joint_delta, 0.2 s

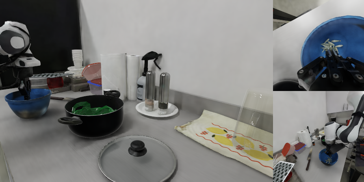R joints 27 25 8 -135 -10 158 69, 405 302 86, -2 1 -100, 43 90 0, 7. Camera 239 -596 368, 68 68 -29, 71 -70 2

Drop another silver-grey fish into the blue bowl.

R510512487522488494509514
